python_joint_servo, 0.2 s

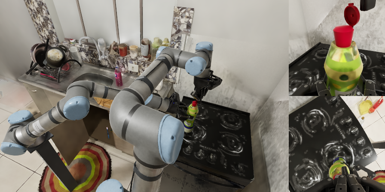R joints -85 -106 -71 -97 81 114, 605 -484 997, -5 -17 -98, -94 33 0, 0. L joints -131 -151 -54 2 75 6, 621 -455 868, 49 -78 -38, -85 -53 0, 58. Camera -116 -616 1628, 62 43 -66, 57 -82 0
right.servo_j([-1.485, -1.853, -1.240, -1.686, 1.412, 1.990])
right.gripper.move(0.000)
left.servo_j([-2.290, -2.640, -0.944, 0.042, 1.303, 0.109])
left.gripper.move(0.058)

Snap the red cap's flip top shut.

right.servo_j([-1.480, -1.867, -1.220, -1.698, 1.408, 1.987])
left.gripper.move(0.018)
